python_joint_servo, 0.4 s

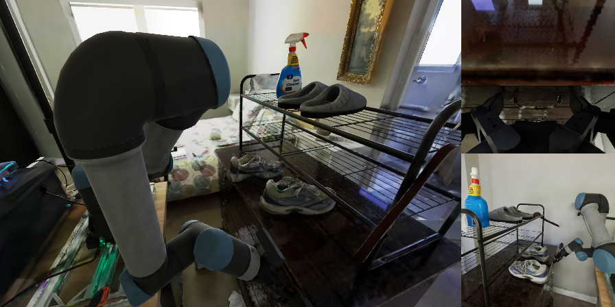R joints -241 -42 135 -204 -53 -58, 472 -264 -84, 67 5 -74, 7 -100 0, 85. Camera 265 -545 474, 22 87 -44, 97 -25 -3
arm.servo_j([-4.204, -0.735, 2.352, -3.556, -0.919, -1.007])
arm.gripper.move(0.085)

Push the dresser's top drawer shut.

arm.servo_j([-4.290, -0.923, 2.511, -3.462, -0.888, -1.111])
